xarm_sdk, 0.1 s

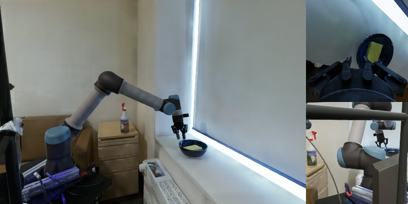R 541 -528 140, -10 -26 -96, -34 -90 28, 40. Camera -476 -811 530, 89 44 -14, 45 -89 1
arm.set_servo_cartesian([541.0, -528.4, 139.8, 164.0, 0.4, -20.7])
arm.set_gripper_position(398)

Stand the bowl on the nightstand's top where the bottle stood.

arm.set_servo_cartesian([539.2, -531.7, 129.8, 164.0, 0.5, -20.7])
arm.set_gripper_position(399)
